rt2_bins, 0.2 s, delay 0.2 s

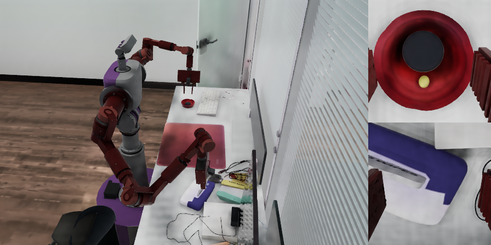R 473 -453 167, 8 6 -100, -5 -100 -6, 50. L 310 514 110, -1 -38 -92, -100 1 1, 49. Camera 493 -1560 1264, -8 82 -56, 99 10 0

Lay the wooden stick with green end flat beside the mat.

0 135 116 133 133 113 143 123 128 128 128 128 128 128 121
